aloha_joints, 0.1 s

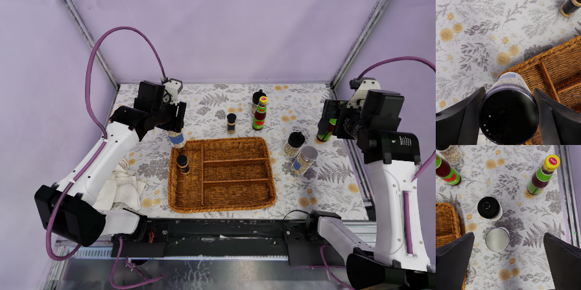R joints -7 58 73 -53 0 -1, 271 -336 304, 80 -8 -59, -10 -99 0, 85. L joints -20 78 72 -40 2 0, 341 180 230, 67 -24 -70, -35 -94 -1, 58. Camera -121 12 855, 50 2 -86, 1 -100 -2
[-0.349, 1.365, 1.260, -0.690, 0.032, -0.006, 0.68, -0.117, 1.006, 1.268, -0.917, -0.007, -0.014, 1.00]

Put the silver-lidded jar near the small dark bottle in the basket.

[-0.467, 1.385, 1.246, -0.679, 0.024, -0.013, 0.50, -0.117, 1.006, 1.268, -0.917, -0.007, -0.014, 1.00]
